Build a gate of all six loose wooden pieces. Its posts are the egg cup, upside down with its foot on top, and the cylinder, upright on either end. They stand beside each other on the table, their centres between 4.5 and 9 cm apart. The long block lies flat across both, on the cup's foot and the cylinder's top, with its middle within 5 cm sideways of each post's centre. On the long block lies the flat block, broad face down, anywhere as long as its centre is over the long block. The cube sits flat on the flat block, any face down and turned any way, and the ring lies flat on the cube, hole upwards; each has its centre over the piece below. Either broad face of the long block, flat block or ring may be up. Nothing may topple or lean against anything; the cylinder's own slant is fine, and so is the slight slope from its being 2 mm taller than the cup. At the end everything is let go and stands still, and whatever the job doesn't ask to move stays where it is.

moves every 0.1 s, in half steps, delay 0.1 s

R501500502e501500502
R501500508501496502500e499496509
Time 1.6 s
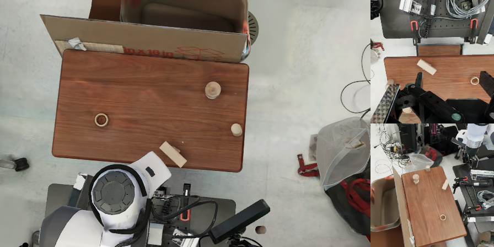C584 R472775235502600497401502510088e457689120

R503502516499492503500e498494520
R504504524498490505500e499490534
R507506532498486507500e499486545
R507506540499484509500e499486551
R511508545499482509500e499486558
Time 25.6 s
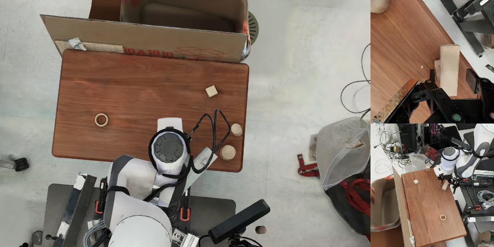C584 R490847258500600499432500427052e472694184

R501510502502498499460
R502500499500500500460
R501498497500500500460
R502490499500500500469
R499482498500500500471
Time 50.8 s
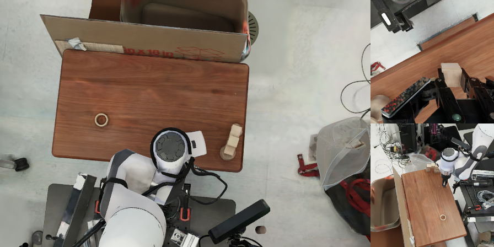C584 R491847260500600500415500553029e468695186

R513486502
R527472503500496500490
R542458506500492500490
R551458506500492500490
R555464506500492500490
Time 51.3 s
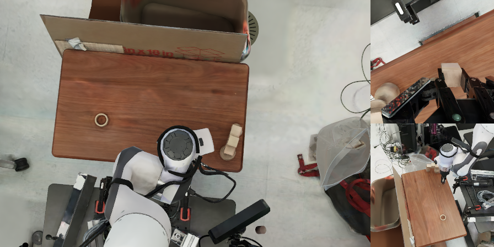C584 R500840262500600501413500549029e470694183

R555468506500490500490
R556466508500490500490
R556466508500492500490
R556470508500490500490
R556472508500490500490
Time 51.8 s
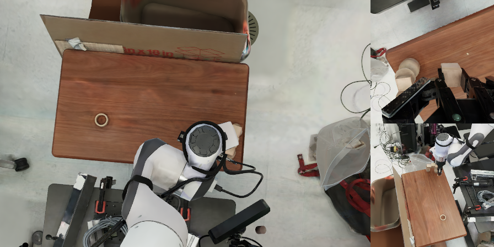C584 R515832264501600502409500541029e473693181

R558474509500490500490
R561476511501490502490
R555482511501492502490
R545488508501492502490
R534492507500494500490
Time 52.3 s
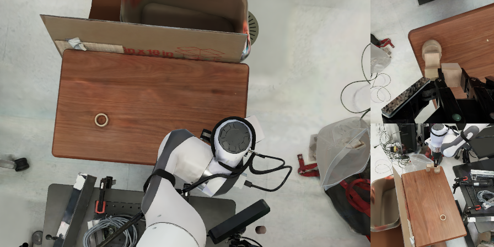C584 R529827266501600502406501534029e476694182

R518496504
R514504504501496502490
R514510504
R518510504
R515508506502498499490
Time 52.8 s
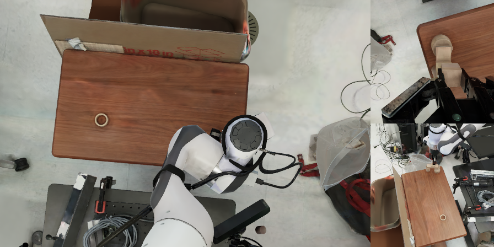C584 R534828267501600502405501532029e478696184

R506504504
R503508501
R500512500
R499516503
R499510503
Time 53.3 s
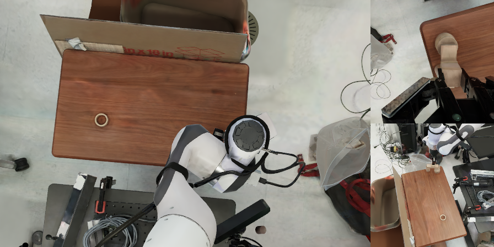C584 R535830268502600502405501531029e479697186

hold
R500500500
R498500501501498502516
R498500501501498502516
R500500500501500502516
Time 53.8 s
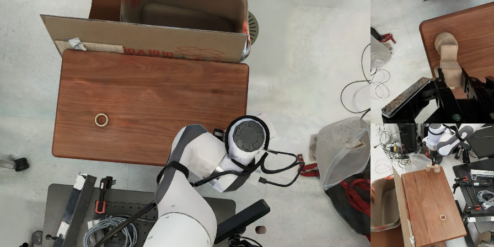C584 R535831268501600503405500531035e480697186

R500500500498500501509
hold
hold
hold
hold
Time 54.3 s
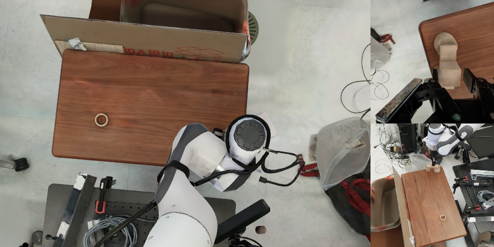C584 R535831268501600502405500531045e479697185

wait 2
R499480498
R499460498
R477456500
R459466504
R439488508500500500520
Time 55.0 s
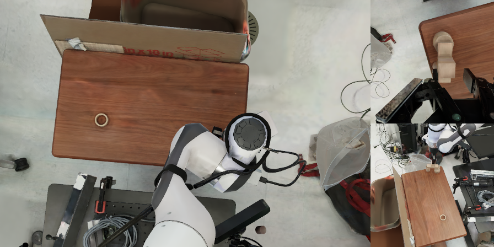C584 R531823269501600502405500531045e477695182

R435494508500500500520
R435496508500500500517
R435498508500500500507
R436500510
R436502510
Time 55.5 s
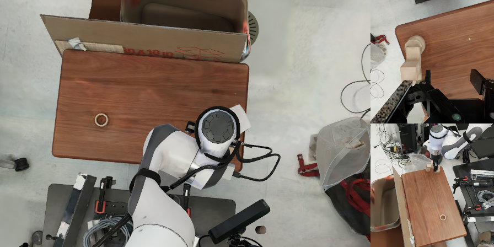C584 R512823272501600502405500531065e472692180

R436502510
R437502509
R437504507
R435504508498500501500
R436506510
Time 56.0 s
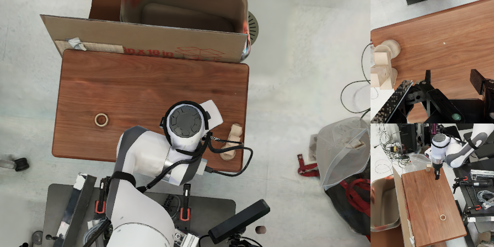C584 R495824275501600502405500531065e469692180

R436506511
R437508509
R437510509
R438510511
R438510511
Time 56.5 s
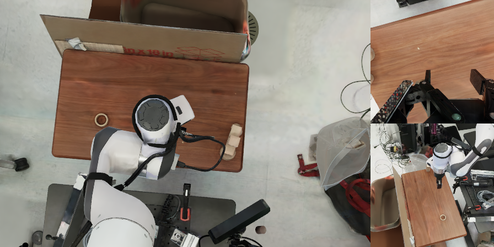C584 R478826278500600501405500531065e465692181

R436510511
R438510511
R439512513498500501500
R439514513
R437514513
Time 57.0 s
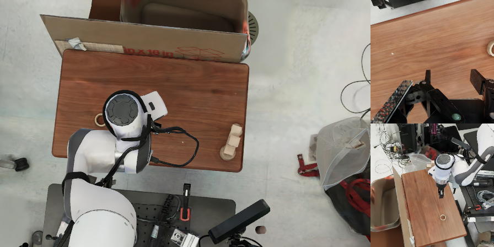C584 R463829280500600501405500530065e461694184

R438514511
R440516510
R441518512
R439520513
R443520511498500501500
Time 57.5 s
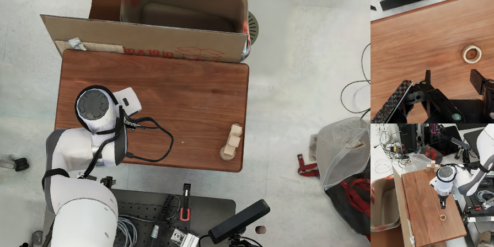C584 R445834283500600500405500530065e457697190

R467512507
R477512506
R476512504
R468516505
R473514507
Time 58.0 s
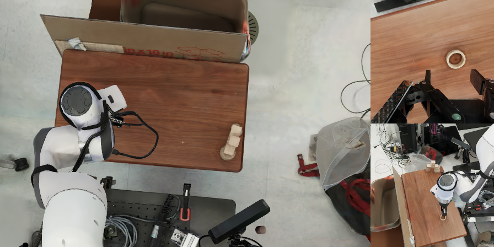C584 R437838285500600500405500530065e454699193

R491506503
R494508502
R494510500
R490514501
R491512503
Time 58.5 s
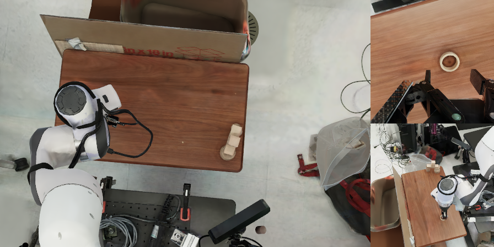C584 R435840285500600500405500530065e453701195

R492512503
R492512503
R494508502
hold
hold
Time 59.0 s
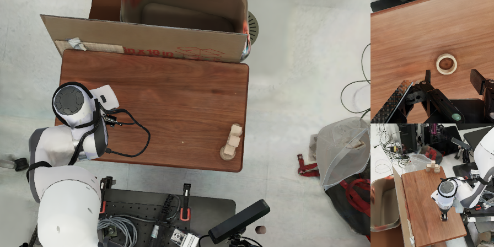C584 R434843286500600500405500530065e452703198

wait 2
R501516497
R501534497
R500550500
R499550504
R499528504
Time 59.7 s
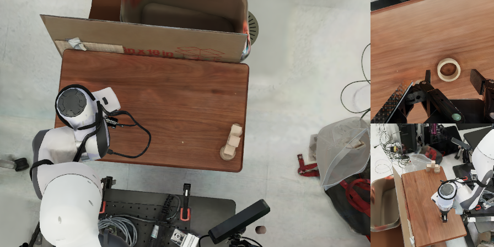C584 R434851285500600499405500530065e452706201

R501518502
R500518500
R500518500500498500460
R501510502500498500460
R499498504500500500460
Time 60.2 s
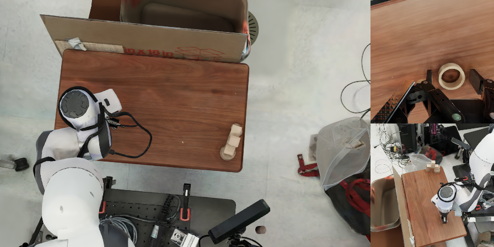C584 R434855286500600499405500530047e451708203

R501496502500500500460
R499490498500500500460
R499482498500500500460
R501472497500500500460
R499468498500500500460
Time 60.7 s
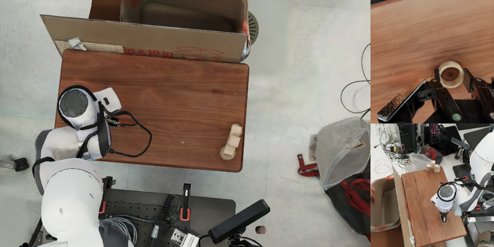C584 R434852286500600500405500530040e451707202

R499482498
R499494498
R499504498
hold
hold
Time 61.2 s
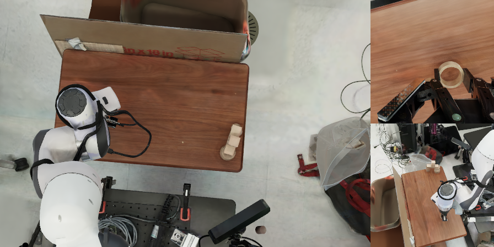C584 R434849285500600500405500530040e453704199

hold
R516490497
R532478495
R554468490
R559470486
R561476485
R559478486
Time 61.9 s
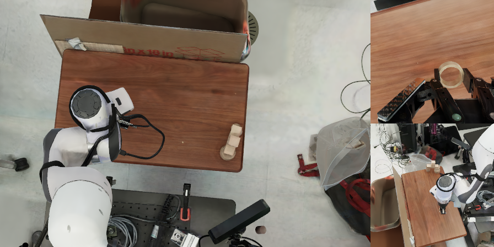C584 R446844284500600500405500530040e456701196

R559476486
R561474485
R559476486
R559478486
R559480486
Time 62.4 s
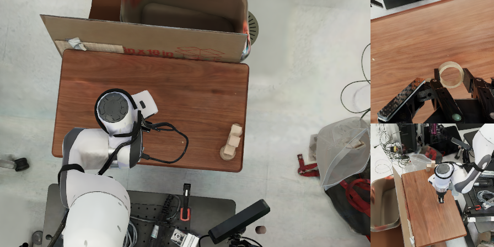C584 R464837281500600500405500530040e462697190

R561480485502500499490
R561478487
R561478485
R561480487
R561482487
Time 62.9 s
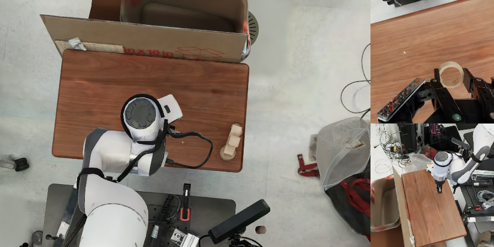C584 R479833278501600501405500530040e465694186

R559482488
R559480486
R561480487
R561480487
R561482487
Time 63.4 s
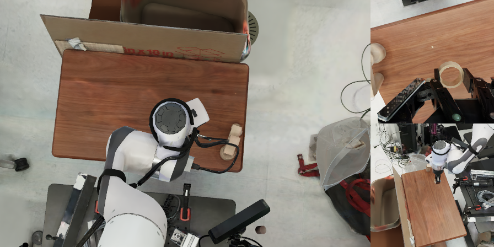C584 R496828275501600501405500530040e469693182

R559482488
R559484488502500499490
R561484487
R561484487
R562484489
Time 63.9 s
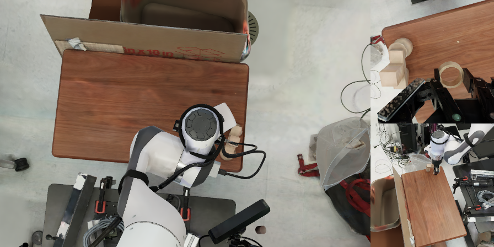C584 R514824271501600502405501530040e473693180

R562486489
R562490489
R558494490
R550494491
R538496493
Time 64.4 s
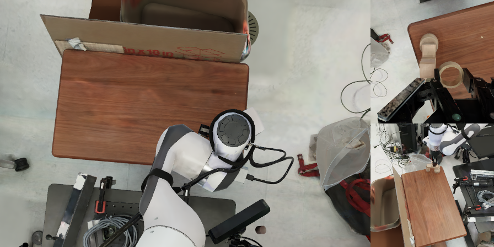C584 R529821269501600502405501530040e477694181

R530502496
R522508497
R520508497
R516506499
R515502499
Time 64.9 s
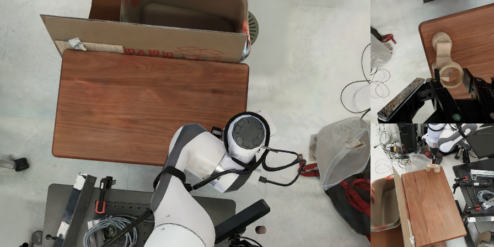C584 R534823268501600502405501530040e478695182

R506508500
R503512501
R501516502
R500510500
R498504501
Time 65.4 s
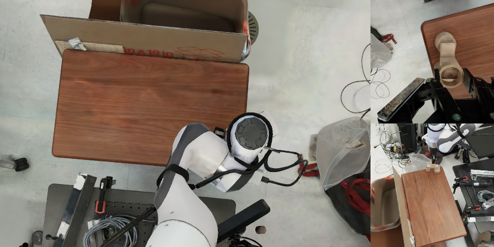C584 R535825268501600502405501530040e479696183

hold
R500500500503500501516
R500500500503500501516
R499500498500500500516
R497500499500500500511
